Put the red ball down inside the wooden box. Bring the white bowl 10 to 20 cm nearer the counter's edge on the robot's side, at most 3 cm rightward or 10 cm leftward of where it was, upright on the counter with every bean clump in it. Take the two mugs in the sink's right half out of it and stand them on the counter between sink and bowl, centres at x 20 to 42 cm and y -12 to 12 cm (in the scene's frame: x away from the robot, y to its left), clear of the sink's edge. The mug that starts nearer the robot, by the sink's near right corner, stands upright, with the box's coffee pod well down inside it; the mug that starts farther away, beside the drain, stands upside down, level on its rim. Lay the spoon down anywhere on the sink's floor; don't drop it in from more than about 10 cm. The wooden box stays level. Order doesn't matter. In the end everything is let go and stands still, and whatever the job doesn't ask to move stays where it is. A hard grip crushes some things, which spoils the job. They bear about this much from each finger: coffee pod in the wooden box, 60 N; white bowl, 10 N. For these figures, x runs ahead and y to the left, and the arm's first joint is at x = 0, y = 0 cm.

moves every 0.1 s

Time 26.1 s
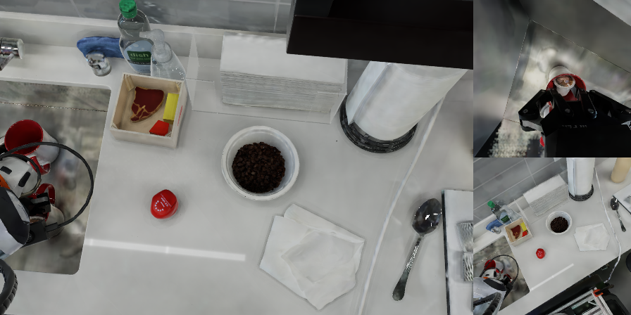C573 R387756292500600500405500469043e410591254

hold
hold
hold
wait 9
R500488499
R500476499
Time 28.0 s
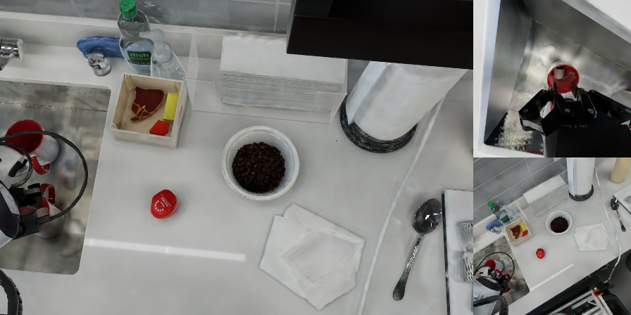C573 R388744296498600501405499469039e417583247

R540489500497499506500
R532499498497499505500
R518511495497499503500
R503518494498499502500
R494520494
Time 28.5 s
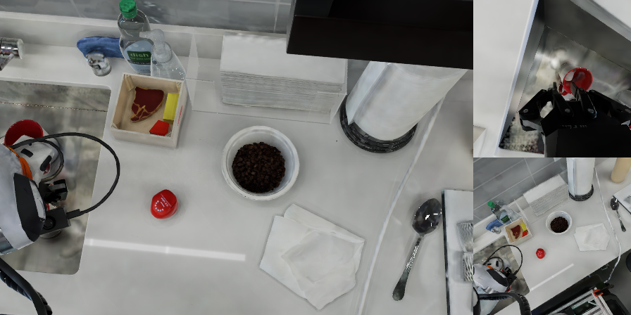C573 R398744296495600498405495470039e426582248

R493521496
R495520500
R497518502
R498516504
R498513504
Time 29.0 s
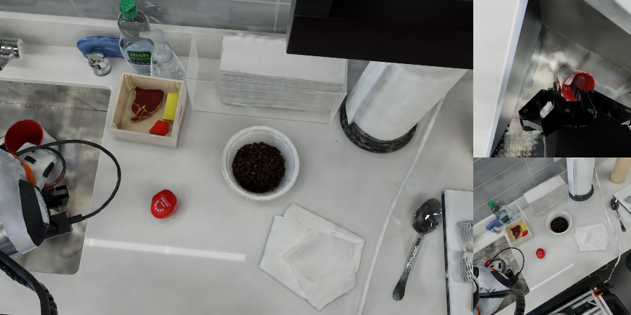C573 R397750295494600497405494469039e424586253

R498512504
R498512503
R498512503
R498510502
R499508502
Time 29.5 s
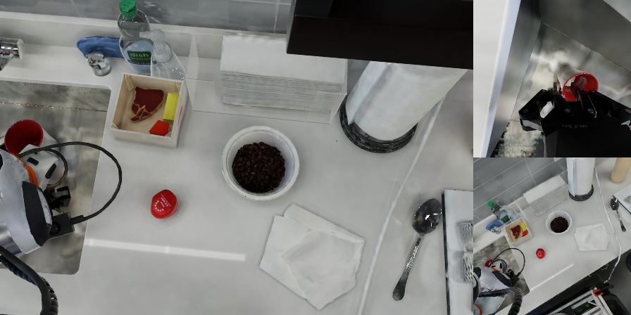C573 R397753295494600497405493469039e423588256

R499505503
R499503503
R499502503
R500502502501499500460
R500502502501500500460
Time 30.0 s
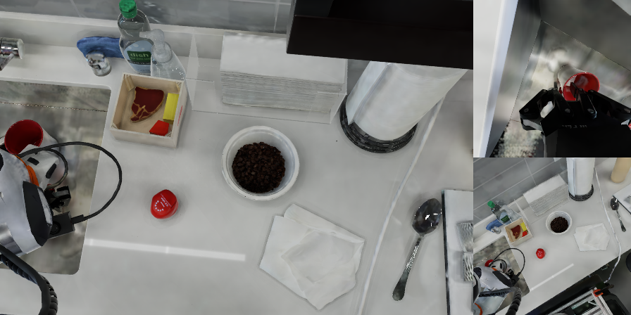C573 R396754295494600498405494469032e423589256

R500502501500500501463
R500502500500500501473
R500501500500500501482
R500500500500500500491
R500500499499500500493
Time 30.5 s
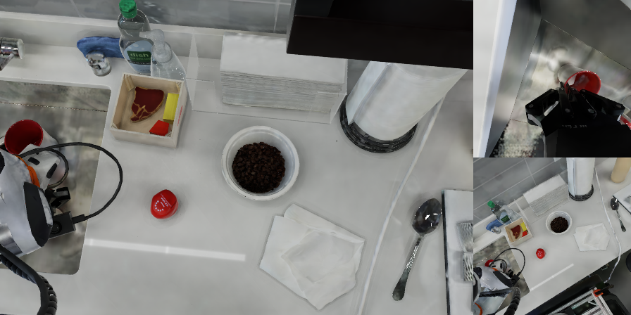C573 R396754296494600498405493469007e422590257

R500500499499500500493
R500500499499500500493
hold
hold
hold
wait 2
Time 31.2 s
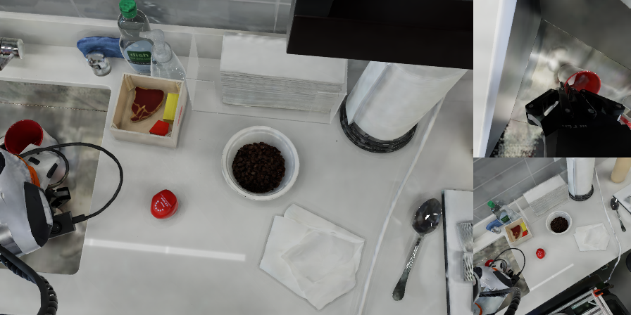C573 R396754296494600498405493469007e422590257

hold
hold
hold
hold
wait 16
R500487499
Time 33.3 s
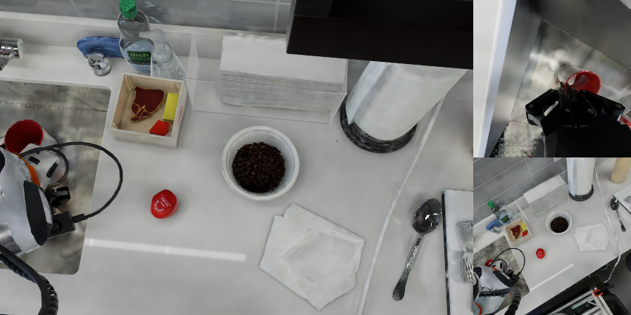C573 R396754296494600497405493469007e423589256

R500475499
R502452499
R504430503
R511416505504501500493
R513429505505501500493
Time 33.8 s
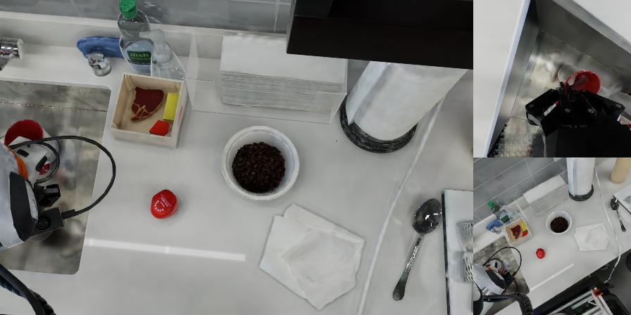C573 R395741294492599493405491469007e427581246

R518430501506500499493
R520438497505500499493
R521441496505500499493
R526442497505501498493
R529444497506501498493
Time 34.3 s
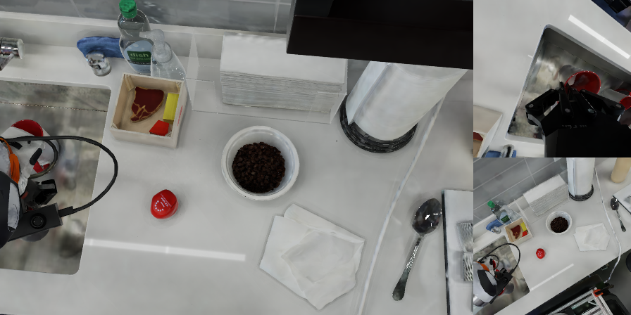C573 R401724291492599492406490468007e428571225

R533447496506501498493
R535450495506500499493
R539455493506501499493
R542458493506501499493
R544463492506501500493
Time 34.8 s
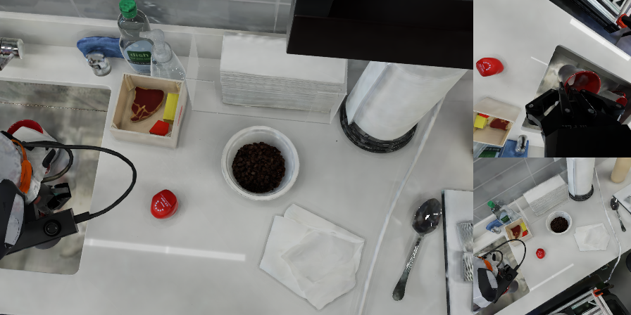C573 R413712286494599492406491467007e426567205

R544467491506501500493
R545471491506501500493
R545475491506501500493
R546478491506500500493
R547481490506500499493
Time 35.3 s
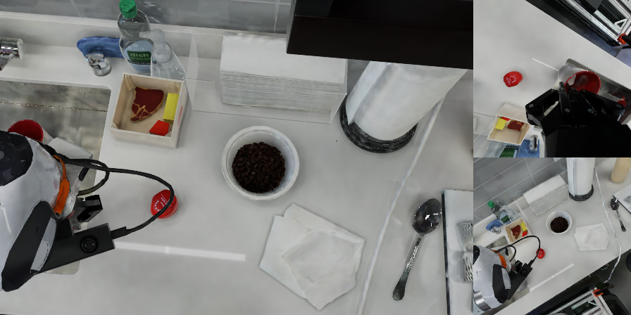C573 R427707280492599492406490467007e426567193

R549483490506500499493
R549484490506500498493
R550485490506500498493
R550485490506500498493
R550486490506500498493
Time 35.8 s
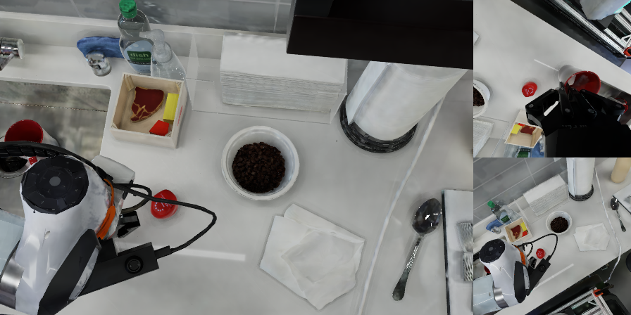C573 R444705273492599493406490467007e425569186

R550486490505499498493
R551487490505499498493
R551488490505499498493
R550489491505500497493
R547491492505500497493
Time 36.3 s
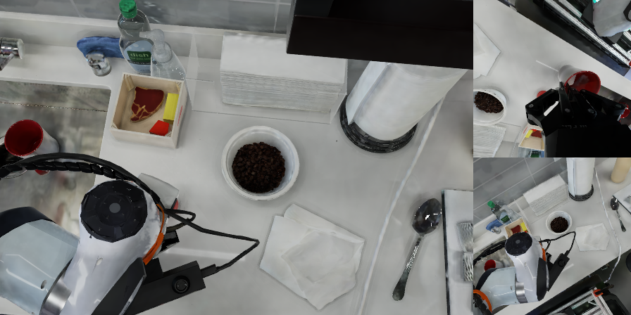C573 R460705266491599494407490466007e425569184

R539491496504500497493
R531497499504500497493
R525502502504500497493
R522506504504500497493
R522507507504500497493
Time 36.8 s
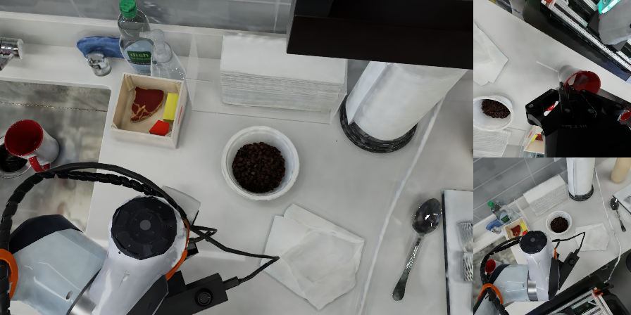C573 R467707262491599494407489466007e425569186

R520507509504500497493
R518506510505500497493
R517506511505501496493
R516504511505501496493
R514503511505501496493
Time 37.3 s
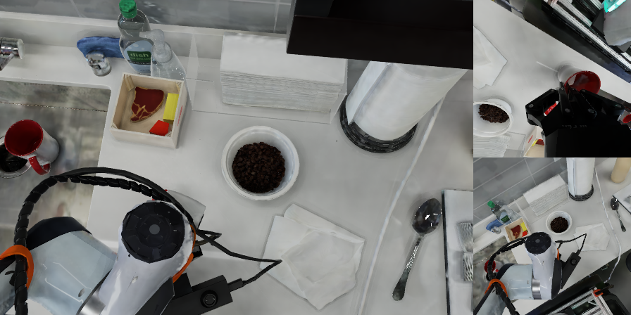C573 R468711262490599494407489465007e428568190

R514503511505501496493
R514502511504501496493
R513502510504501497493
R513502510504501497493
R513502510504501497493
R513502510504501497493
R513502510504501497493
R513502510504501497493
R513502510504501497493
R506501505502500498493
R500500500500500500493
R500500500500500500533
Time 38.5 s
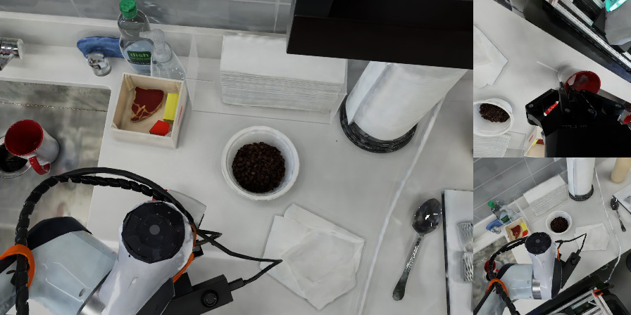C573 R468711262491599494407489465008e428568190

R500500500500500500533
R501500502501500499531
R504498506502500498522
R505497507502500498513
R506497507502500498505
